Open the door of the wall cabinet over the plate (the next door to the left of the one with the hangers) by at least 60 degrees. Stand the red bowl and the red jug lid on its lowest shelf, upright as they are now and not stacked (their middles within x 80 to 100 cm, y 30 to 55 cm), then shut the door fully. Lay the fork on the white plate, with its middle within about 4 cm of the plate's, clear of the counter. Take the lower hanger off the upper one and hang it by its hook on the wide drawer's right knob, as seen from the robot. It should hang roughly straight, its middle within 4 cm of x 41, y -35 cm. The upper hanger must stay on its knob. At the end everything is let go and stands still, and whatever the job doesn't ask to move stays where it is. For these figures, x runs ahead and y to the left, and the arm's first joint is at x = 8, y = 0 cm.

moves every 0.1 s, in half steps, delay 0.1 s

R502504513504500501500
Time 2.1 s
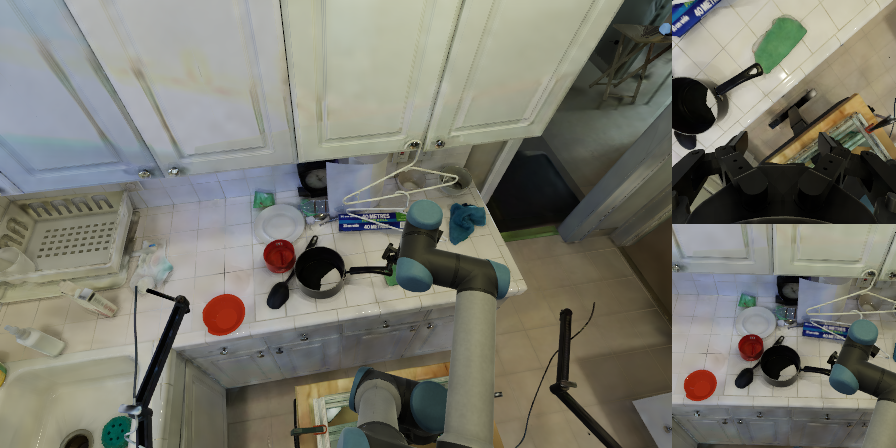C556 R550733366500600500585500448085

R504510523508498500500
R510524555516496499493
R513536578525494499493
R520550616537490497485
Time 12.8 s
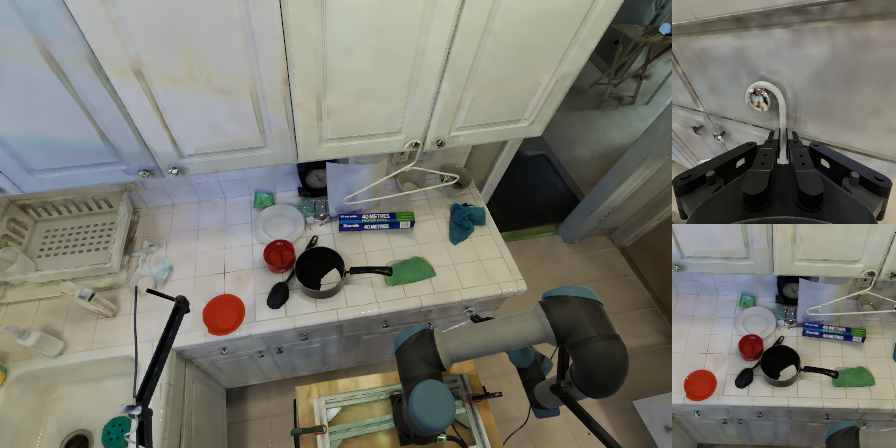C556 R642858381446538575583509555007

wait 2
R500500498500500500519
R500500498500500500519
R500500500500500500519
R500500500500500500510
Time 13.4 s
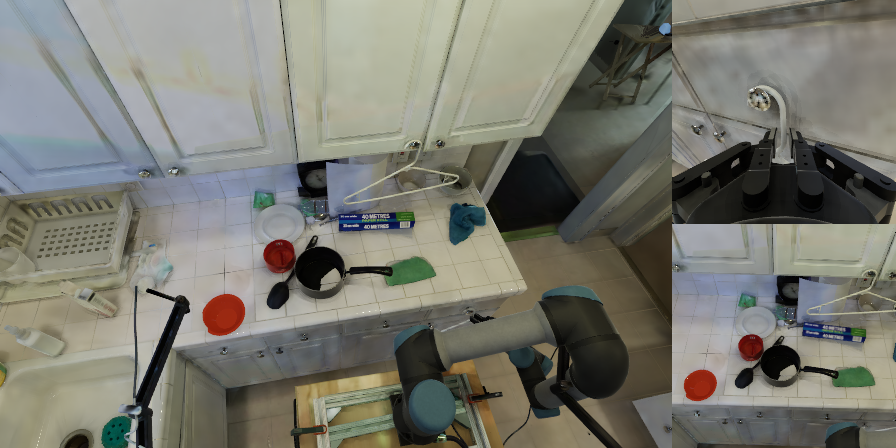C556 R643858381446538575583509555026

hold
hold
hold
hold
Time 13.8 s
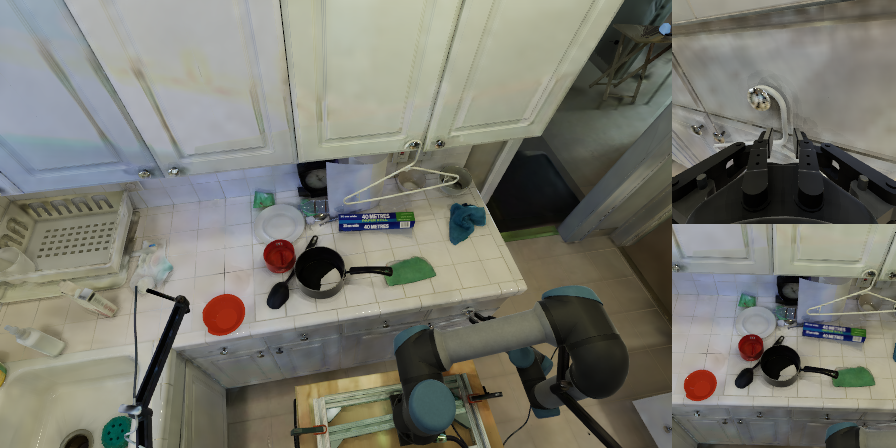C556 R643858381446538575583509555026

hold
hold
hold
R508494491
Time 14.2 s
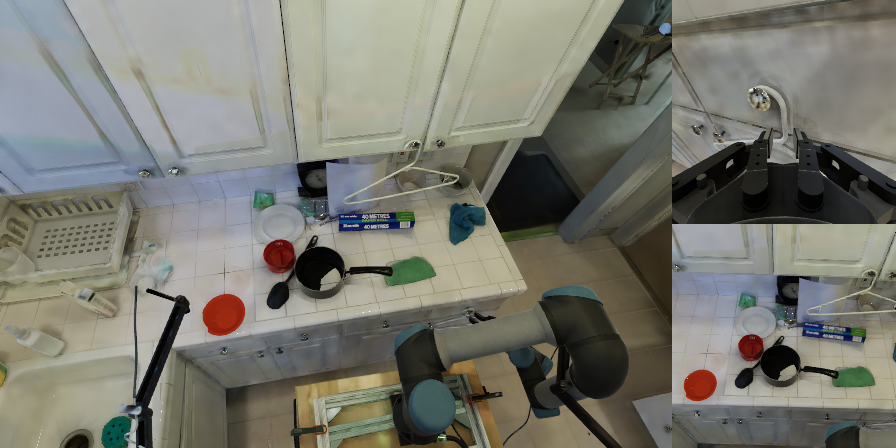C556 R643858381446538575583509555026

R516488481
R533470458
R546458442
R539436434494490497500
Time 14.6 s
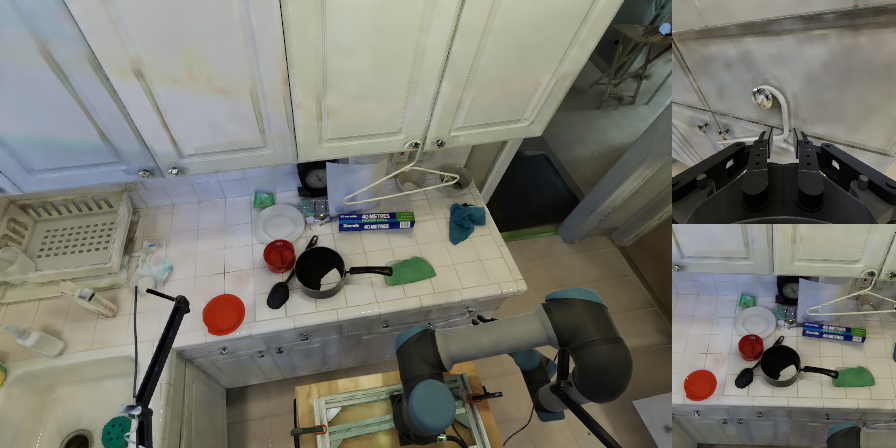C556 R648853373446538575583510555026

R525426438488480498500
R483402450471458494500
R459390459459442492500
R437374467450430486500
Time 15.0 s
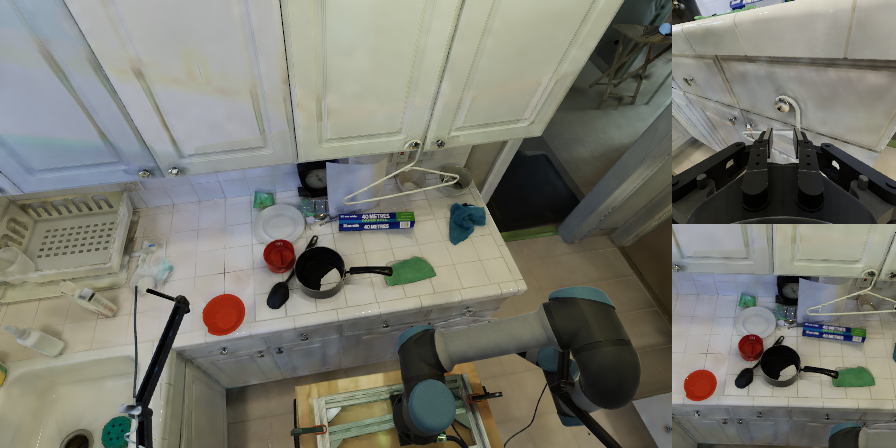C556 R645838365433549555570518569026

R435374469450430484500
R431374478454430477500
R429376488456430473500
R425388506466428467500
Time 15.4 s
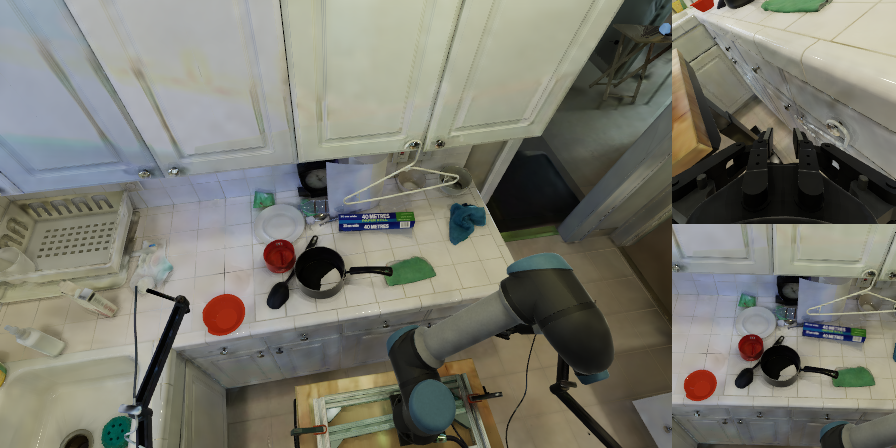C556 R633816361426567505538535586026

R423396519470426466500
R416414545481424462500
R411422560488424459500
R403442579498424457505
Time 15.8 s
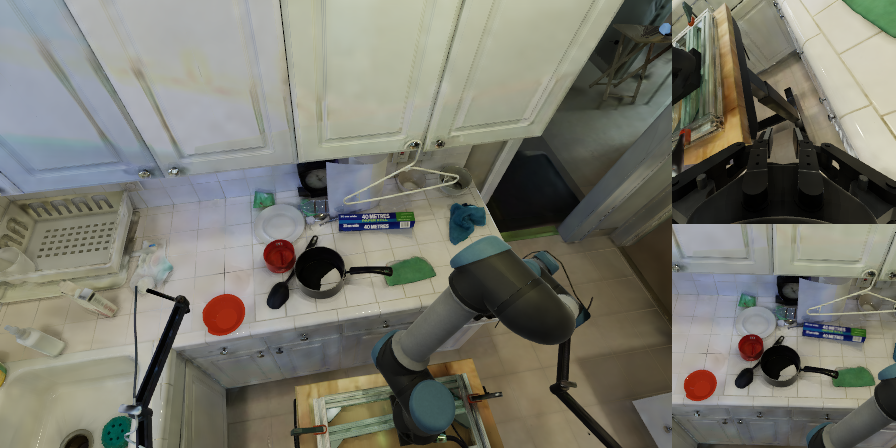C556 R618800367451580465505543590026

R397450588503424456505
R391464599509426455505
R388468604513428454500
R383472607521434453500
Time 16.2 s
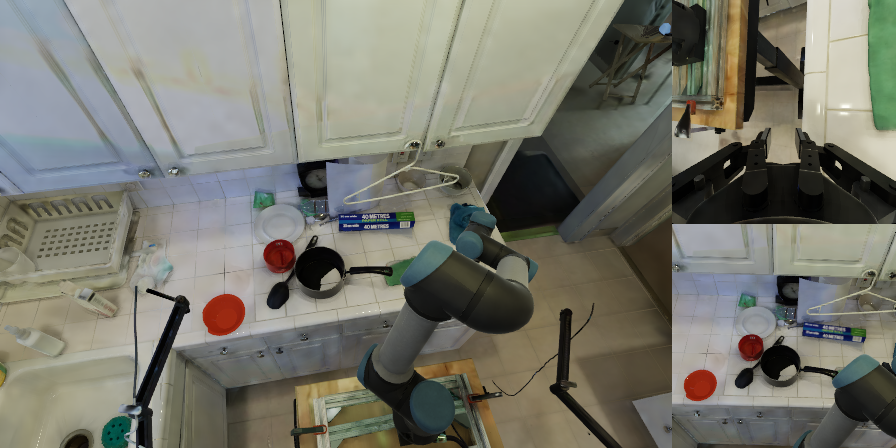C556 R600793384495589455475543587031

R381474607525436454500
R376474602529444455500
R374474600531448457500
R367474594536456460500
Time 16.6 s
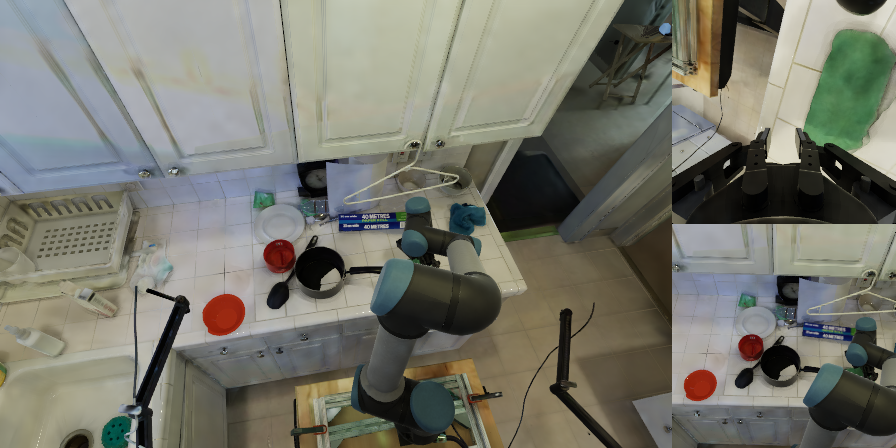C556 R578788403535591476455539581031

R366478592538460463500
R359482582541470467500
R356484578542476472500
R353488573545486480500
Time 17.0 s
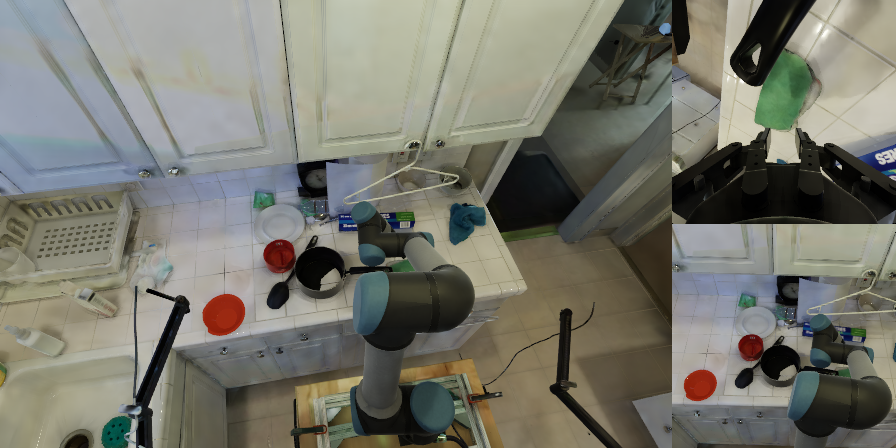C556 R554785418555583507446529579031

R353492575546490485500
R354498577546500493500
R356498582545504499500
R360504589541510508500
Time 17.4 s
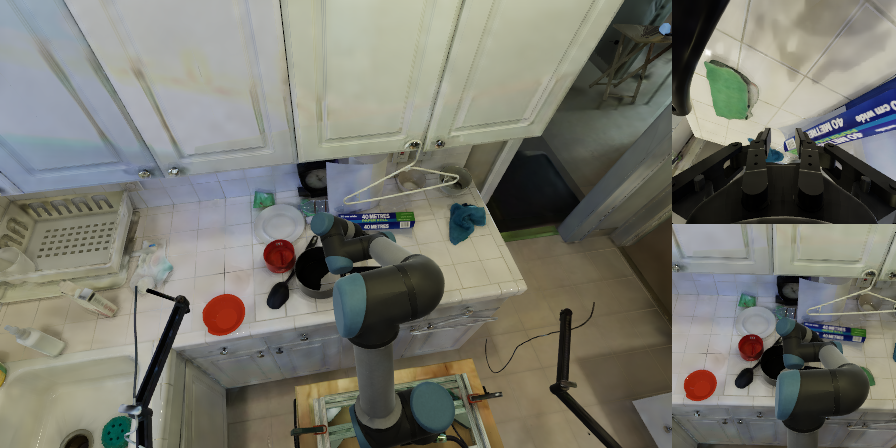C556 R528784432560574531445510583031

R361510593540512512500
R367526594538516516500
R372538593536520515500
R392548581528520516500
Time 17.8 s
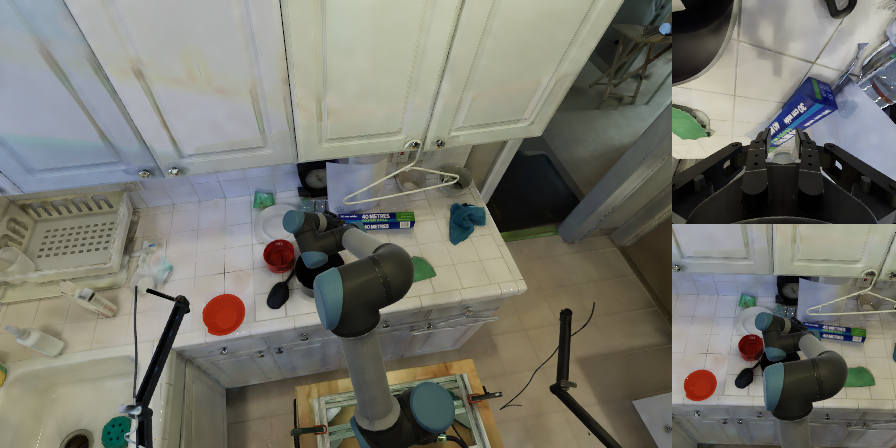C556 R505788449558570542454486587031

R409550570522520514500
R441542543514514511500
R457532530509510508500
R482514511504504503500
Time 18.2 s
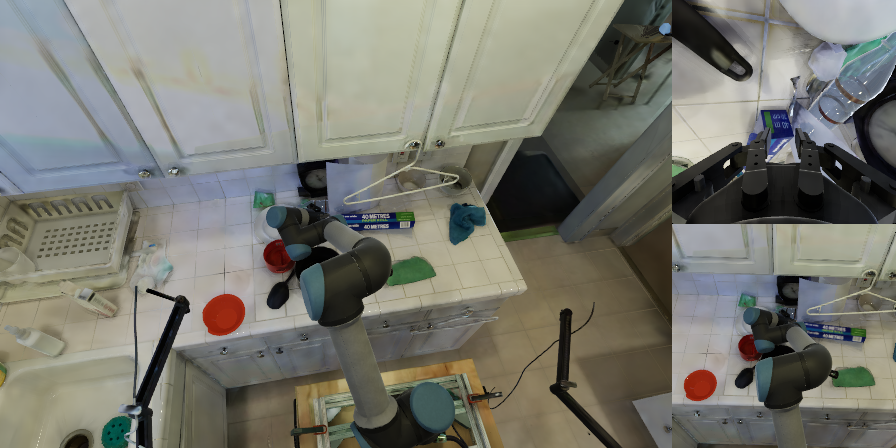C556 R492796459557569544464473589031

R489506504
R496500497
R496500497
hold
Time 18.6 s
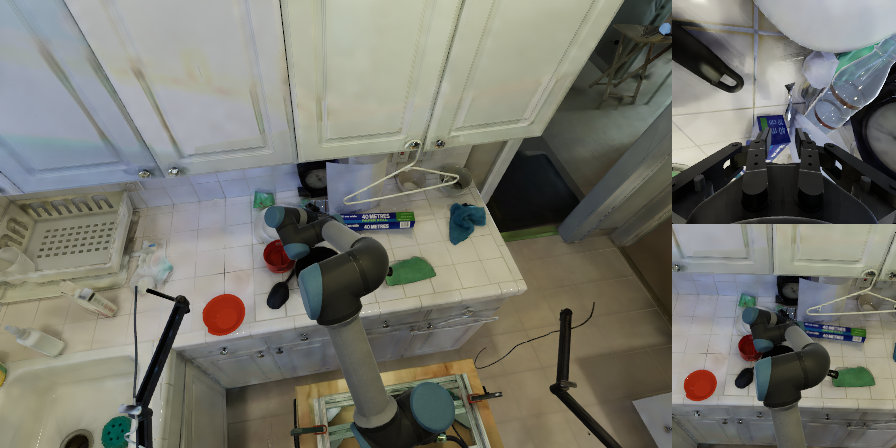C556 R491796460557569544465473590031

hold
hold
hold
hold
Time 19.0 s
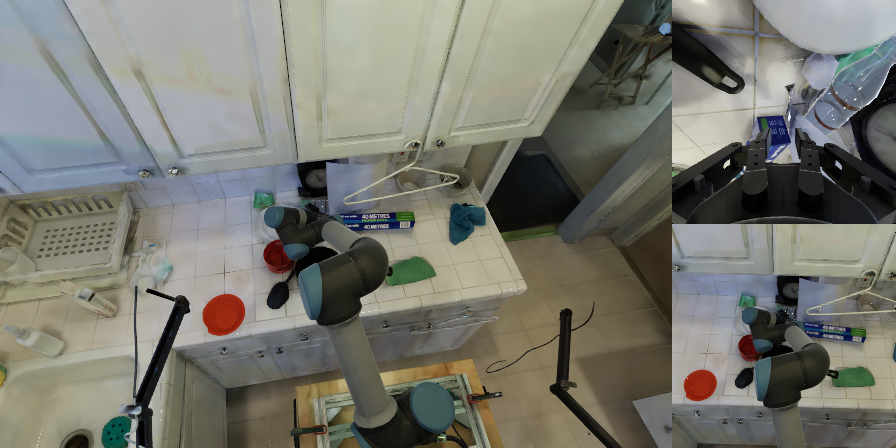C556 R491796460557569544465473589031

hold
hold
hold
hold
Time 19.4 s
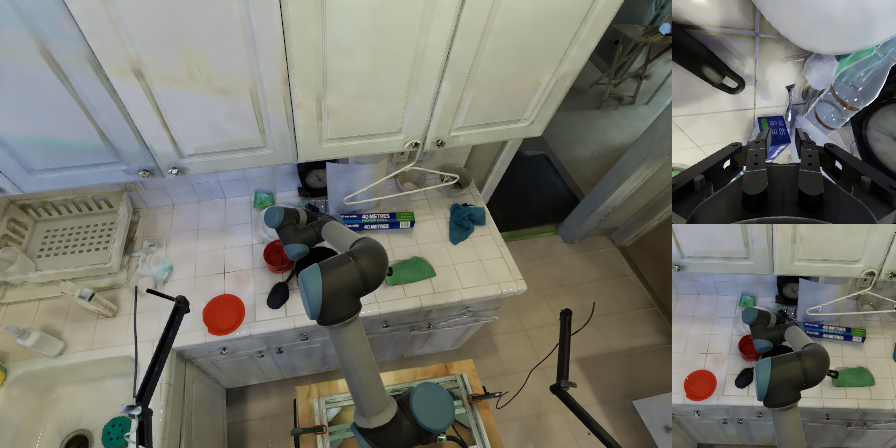C556 R491796460557569544465473589031

hold
hold
hold
hold
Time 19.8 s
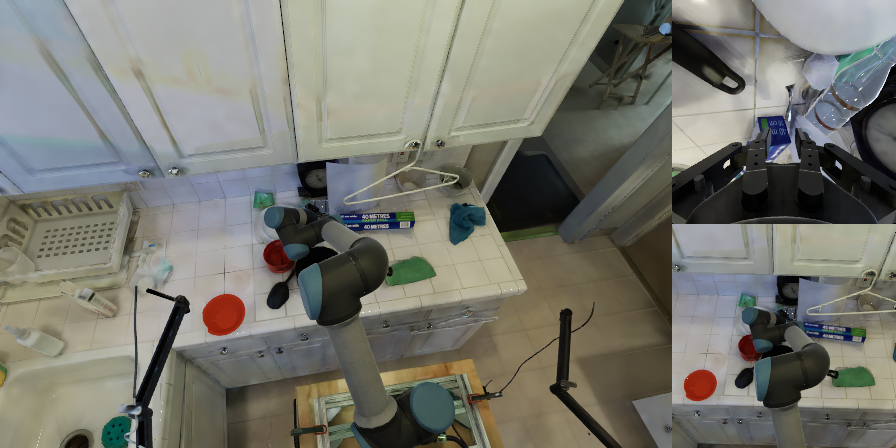C556 R491796460557569544465473589031

hold
hold
hold
hold
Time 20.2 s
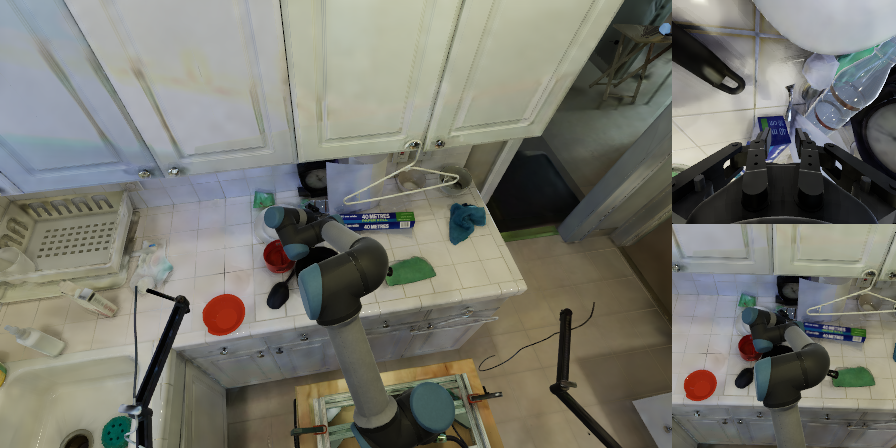C556 R491796460557569544465473589031

hold
R498510510
R497520518
R499536528500500500489
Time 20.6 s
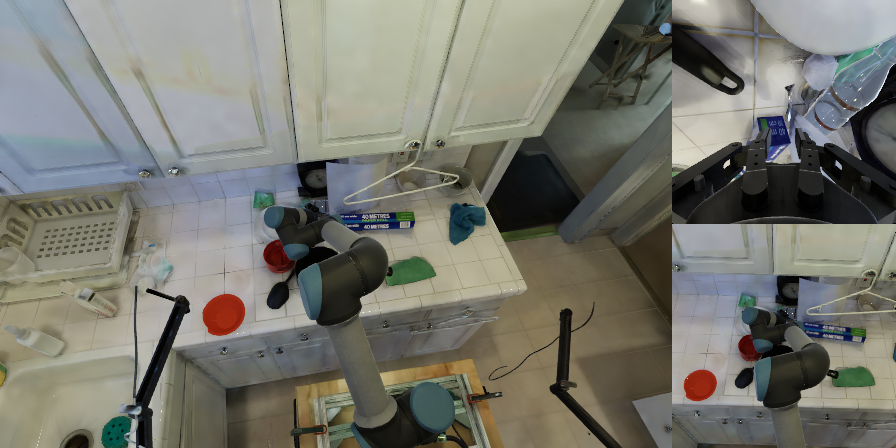C556 R490797461557569544465472589031

R504544533500498500489
R510546531500498500489
R514540523
R512532511
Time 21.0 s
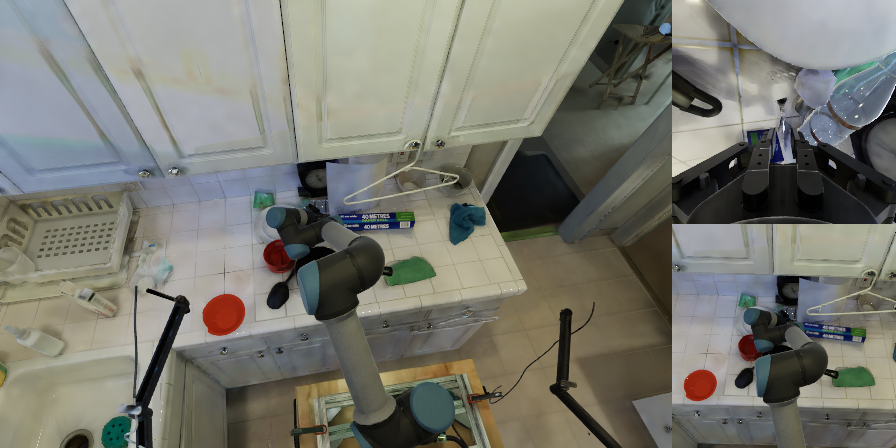C556 R491805465557569545464472589020

R507528507
R506518503498500500480
R506514503498500500480
R506508503498502500481
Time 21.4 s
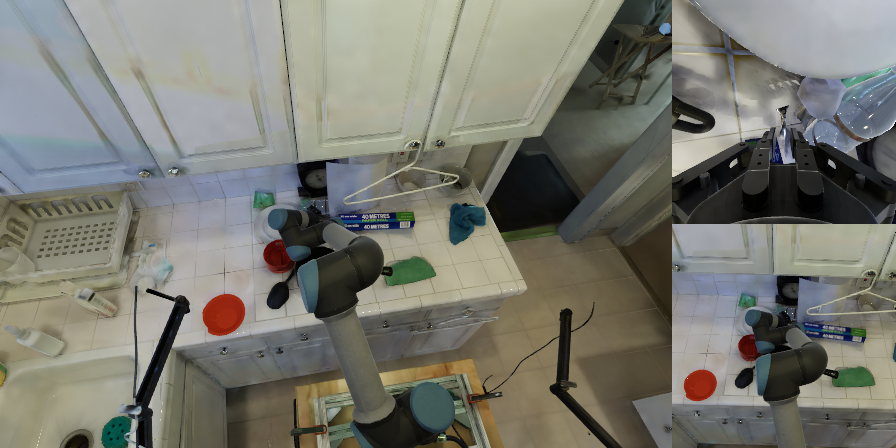C556 R492807466557569545464472589007

R504506503500502500493
R504506501500500500493
R504508501500500500493
R504506501
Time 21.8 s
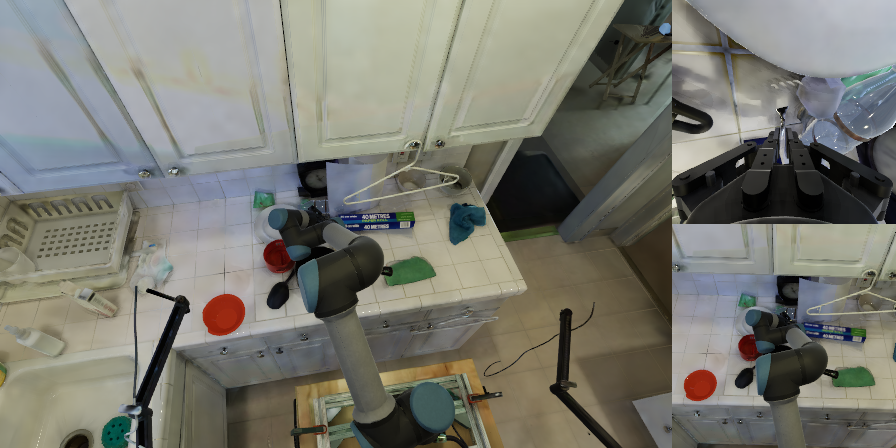C556 R492807466557569545464472589008

R502506500
R502506498
R502506498
R502506498
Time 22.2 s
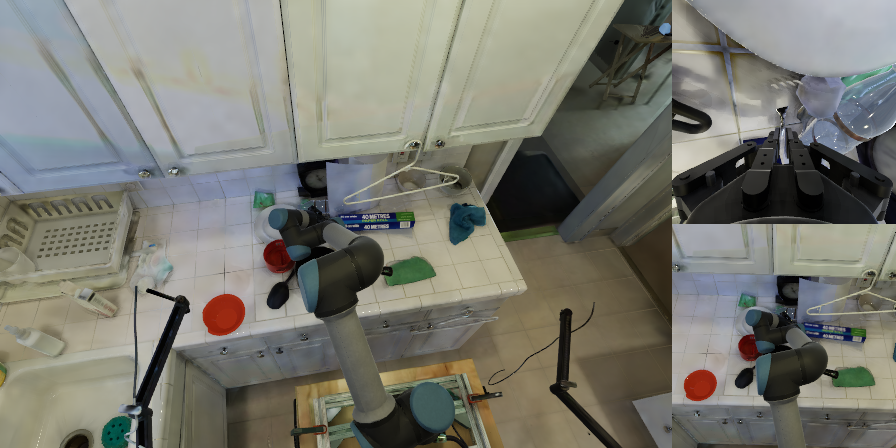C556 R492807466557569545464472589008

R502506498
R502506498
R502506498
R502506498
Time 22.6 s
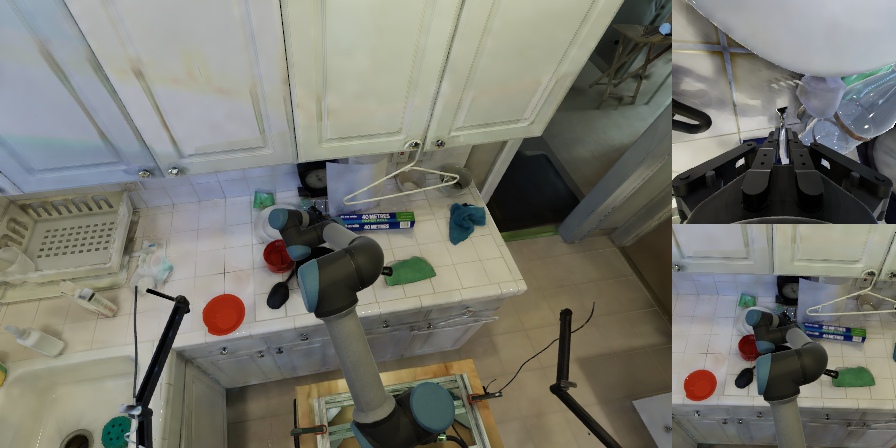C556 R492807466557569545464472589008

R502506498
R502506498
R502506498
R502506498
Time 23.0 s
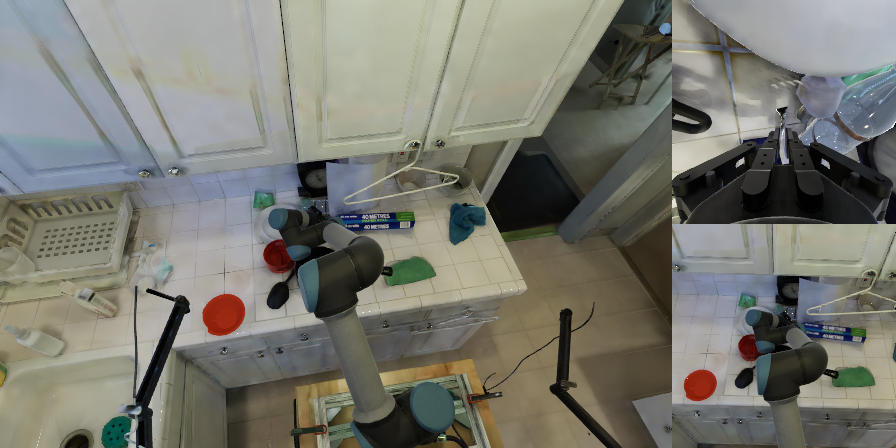C556 R492807466557569545464472589008

R502506498
R502506498
R502506498
R502506498
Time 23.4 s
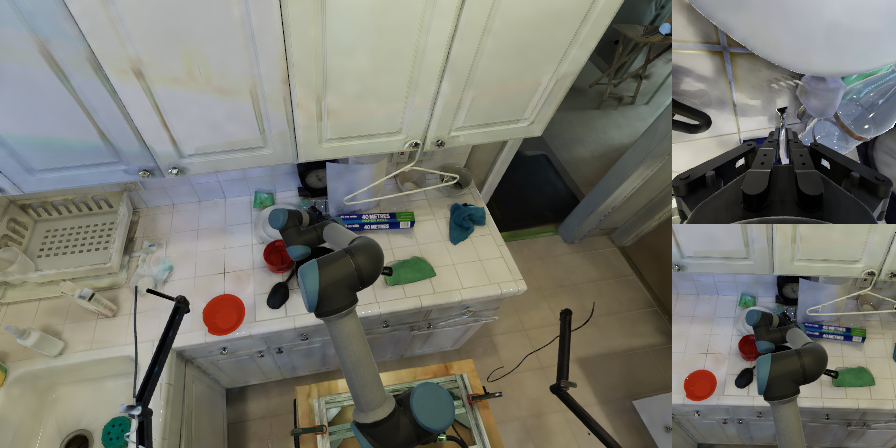C556 R492807466557569545464472589008

R502506498
R502506498
R502506498
R502506498
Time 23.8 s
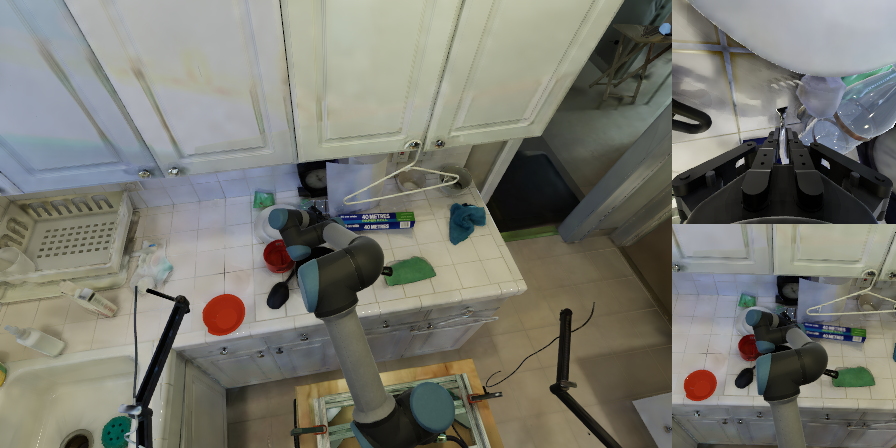C556 R492807466557569545464472589008

R502506498
R502506498
R502506498
R502506498
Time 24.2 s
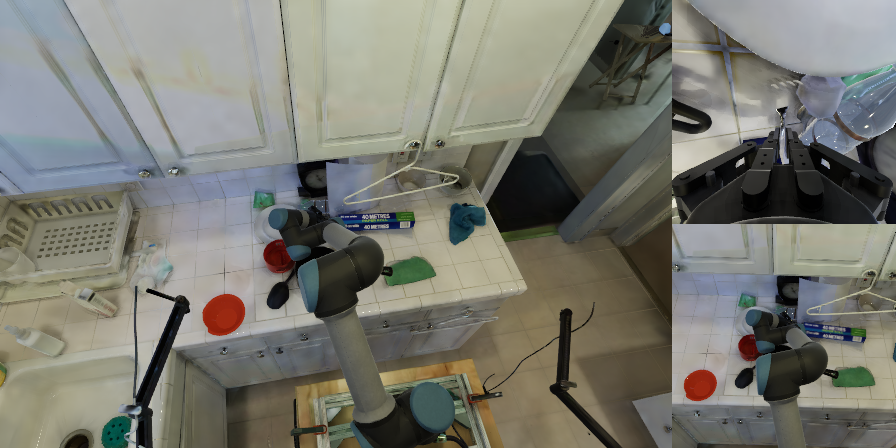C556 R492807466557569545464472589008

R502506498
R502506498
R502506498
R500506498
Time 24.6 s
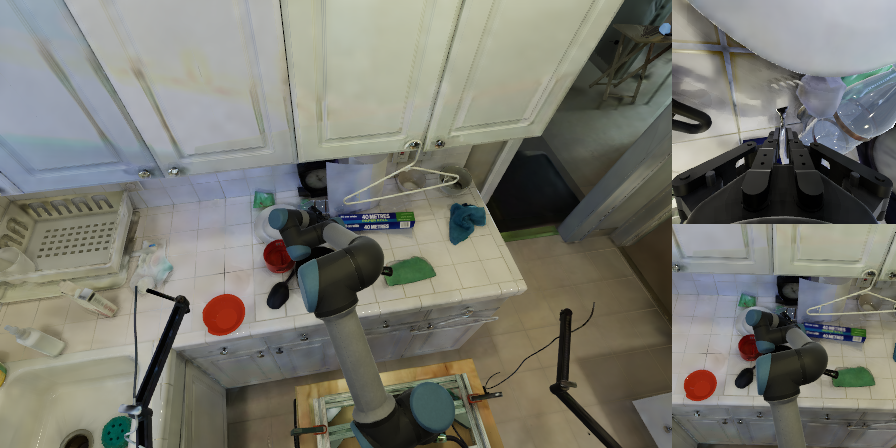C556 R492807466557569545464472589008

R502506498
R502494498
R500480498
R500460498
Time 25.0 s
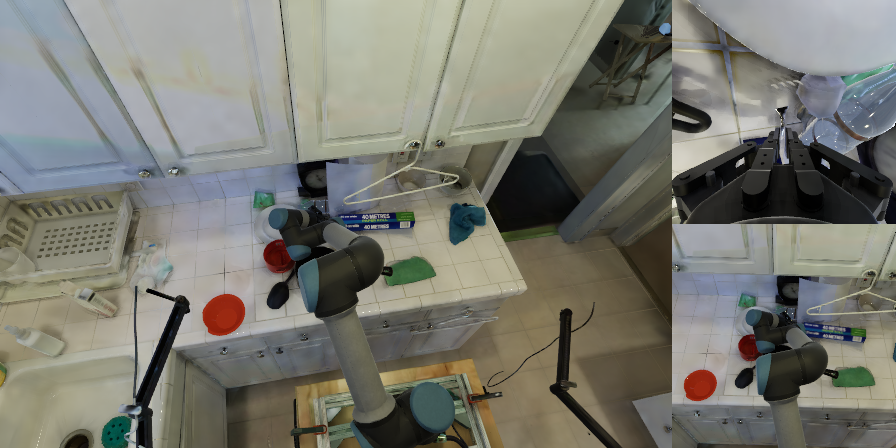C556 R492806466557569544464472589008

R500446500
R485444495
R469448490
R435460479
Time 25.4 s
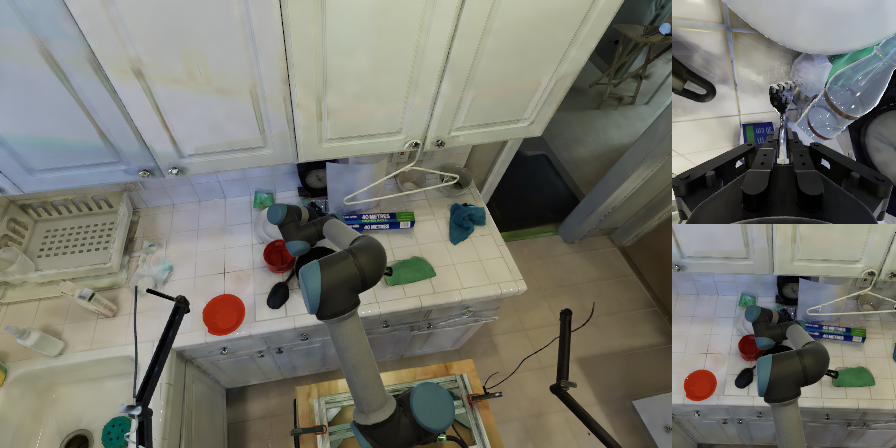C556 R490799465557569544464473589008

R414468471
R385472465502506502493
R372472467502512502493
R355478482502510500493
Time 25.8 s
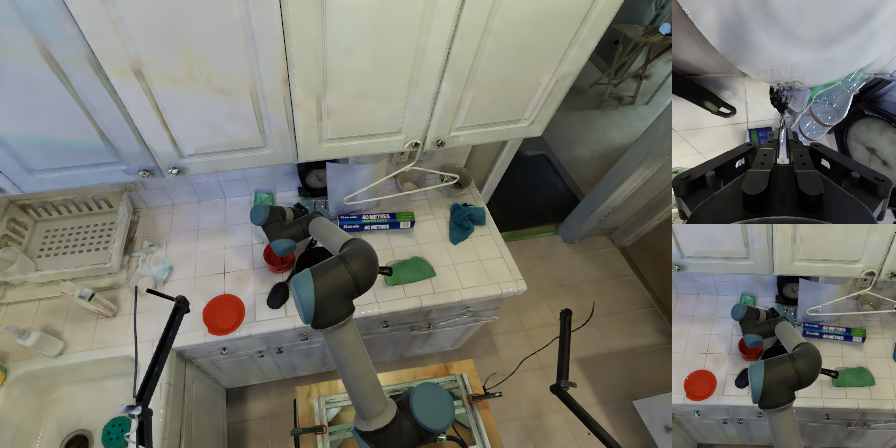C556 R473794459558570542468473591008

R352488493
R367500502
R385508502
R422512501
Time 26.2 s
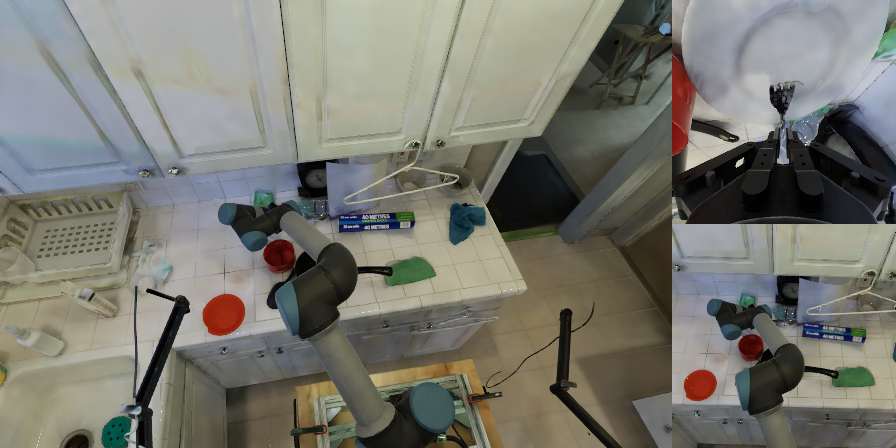C556 R449794459559569541469473591008

R447510500500498500493
R476506497
R486500499
R496498499
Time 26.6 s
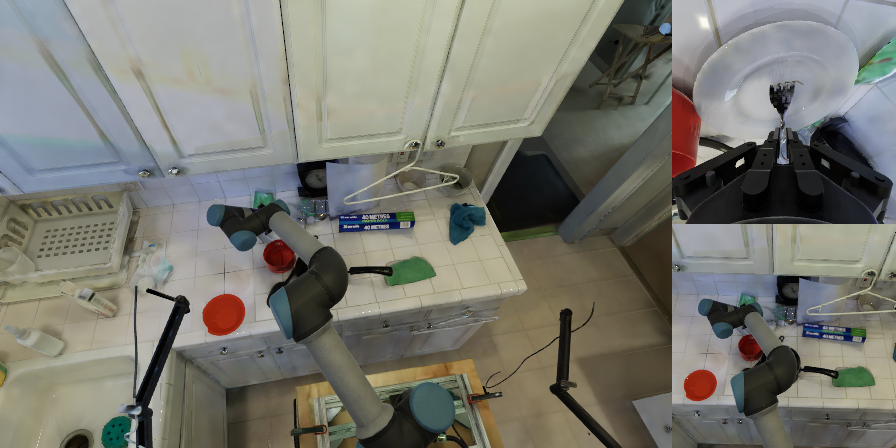C556 R443796459559569541468473591008

R496496499
R496496499
R496496499
R496496499
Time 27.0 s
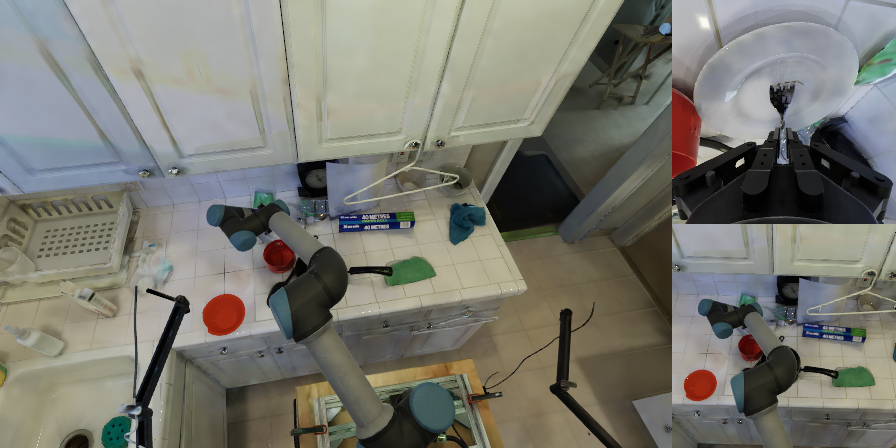C556 R443796459559569541468473591008

hold
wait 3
R498508502
R497518504
R495532503
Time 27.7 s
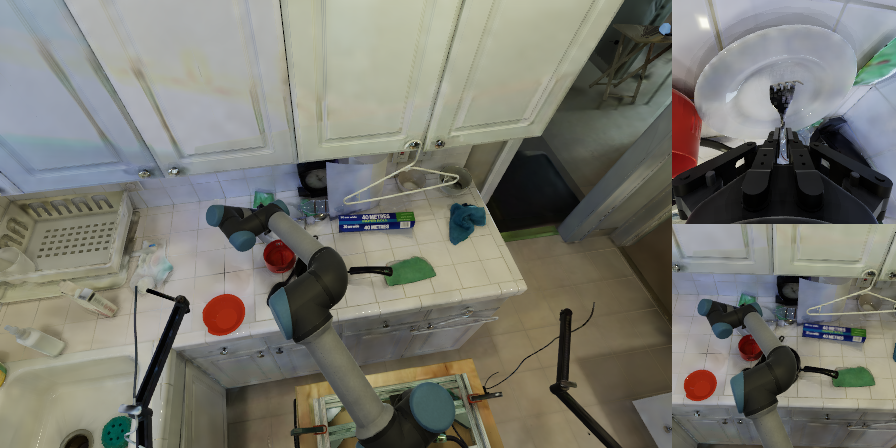C556 R442797459559569541468473591008

R495538505
R495538505
R495534505
R498520502500500500516
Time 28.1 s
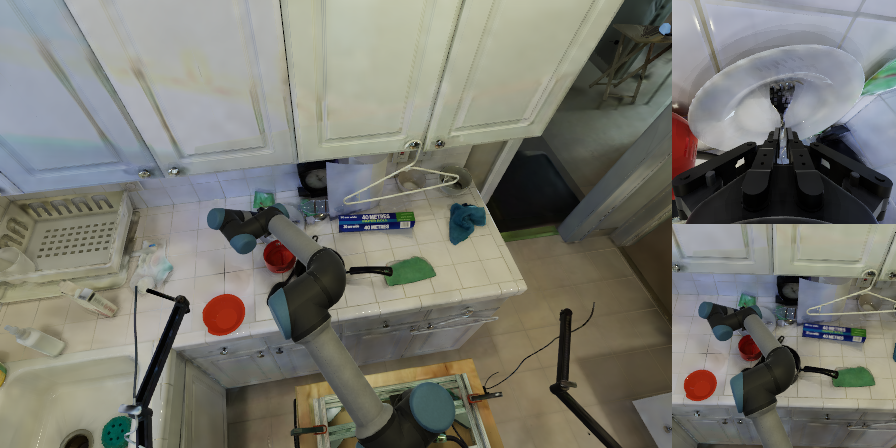C556 R442802459559569541468473591008

R500512500500500500516
R502506500500500500516
R500504500500500500507
hold
